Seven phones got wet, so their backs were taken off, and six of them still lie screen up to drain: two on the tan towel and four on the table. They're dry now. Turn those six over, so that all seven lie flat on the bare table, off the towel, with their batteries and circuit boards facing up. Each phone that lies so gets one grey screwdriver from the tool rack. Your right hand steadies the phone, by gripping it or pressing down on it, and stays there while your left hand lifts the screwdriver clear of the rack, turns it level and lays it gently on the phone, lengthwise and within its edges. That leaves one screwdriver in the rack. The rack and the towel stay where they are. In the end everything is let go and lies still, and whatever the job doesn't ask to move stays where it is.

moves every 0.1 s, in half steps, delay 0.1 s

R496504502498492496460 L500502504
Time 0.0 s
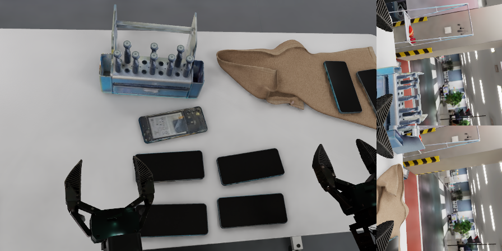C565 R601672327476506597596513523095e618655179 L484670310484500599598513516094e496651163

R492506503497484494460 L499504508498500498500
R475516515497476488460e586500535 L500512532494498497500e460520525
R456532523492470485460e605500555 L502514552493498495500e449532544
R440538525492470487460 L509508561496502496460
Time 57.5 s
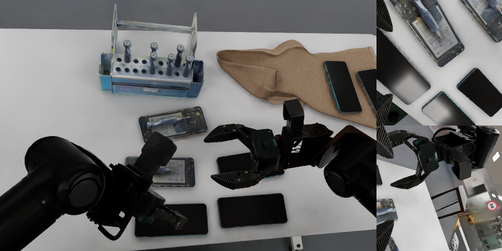C565 R528686311402513486491537592095e639651253 L517712290543590510573472437094e435632235

R505482506493504513500 L511502487513538507500
R502482504493504513500 L510502485513538505500
R503484506493504513500 L508502485513538505500
R502482504493504513500 L507504487513538507500
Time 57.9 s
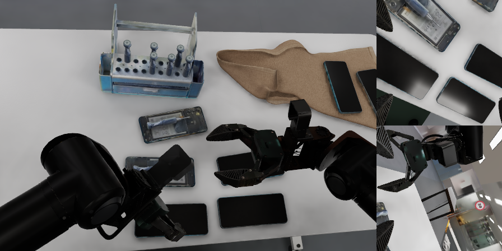C565 R529683311401503488490540591095e639652252 L519713288542591507554482418094e435630238

R503486506493504513500 L509504489513538507500
R502488504493504513500 L507506489511538505500
R502490504493504513500 L505506489511538505500
R502490504495504513500 L503508492513538505500
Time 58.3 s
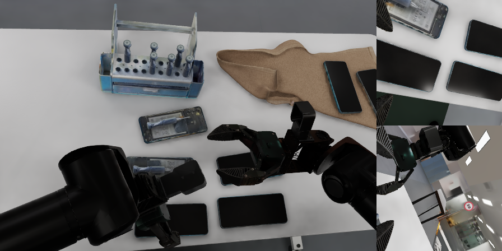C565 R529680312401494490488544589095e637654250 L521714287540592505530492405094e435627241

R502494504495506513500 L505510491513538505500
R502496504495506513500 L503512492511538507500
R502498502497502506500 L503506494504522504500
L502502496500506500500
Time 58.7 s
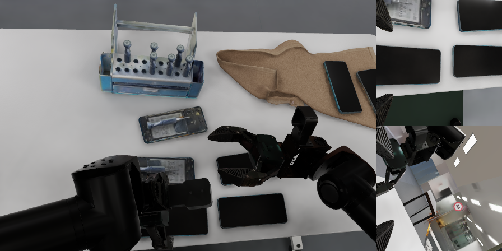C565 R529680312401487493488545588095e635656248 L522716286538593502507500400094e434624243

R500496504
R500496504
R500496504
R500496502
hold
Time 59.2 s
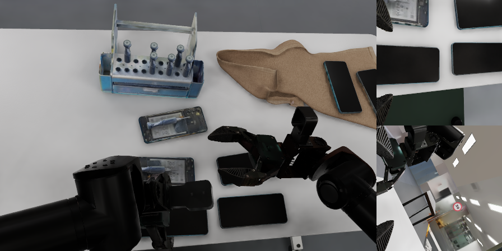C565 R529679312401486493488545588095e635656248 L522716286538592502507500400094e435624244

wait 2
L508512499
L516522496500502502500
L517524494
L513520494
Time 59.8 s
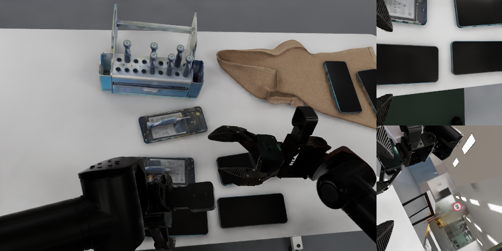C565 R529679312401486493488545588095e635656248 L524719285538593502506499400094e436625245

L508516499
L506514499
L502514500
L502516498
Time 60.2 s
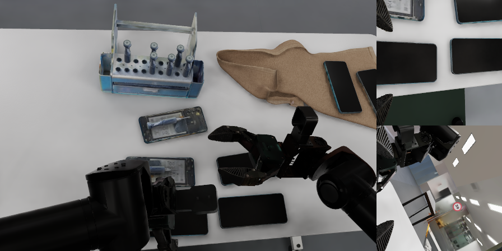C565 R529679312401486493488545588095e635656248 L525722285537593502506499400094e438627246

L502516498
L504514500
L502508500500500500461
L502502500500500500461
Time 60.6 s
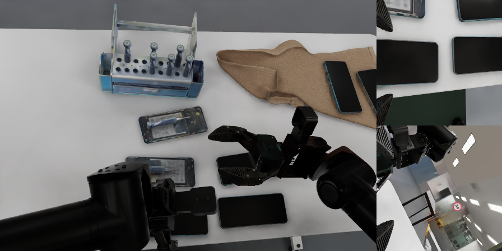C565 R529679312401486493488545588095e635656248 L525724285537593502506499400091e438628246

L502502500500500500465
L502502500500500500479
L500502500500500500482
L500500500500500500482
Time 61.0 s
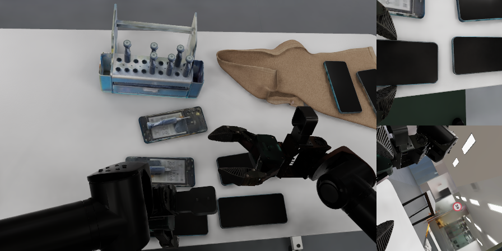C565 R529679312401486493488545588094e635656248 L525724285537593502506499400074e438628246

L502476500500500500482
L502452500
R500500500498500504500 L505448506500496486490
R500498500497502506500 L503458510499492474490
R500500500495502507500 L493470507495488470490
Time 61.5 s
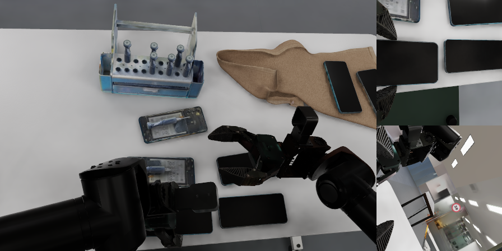C565 R529679312401484494487546588094e634656248 L526716285546589502508497400074e434624242

R502500500495502509500 L495468511492486467490
R502502500495502509500 L492466517494486464490
R504502498493502509500 L490464521494486466490
R504500498493502509500 L489464523492484467490
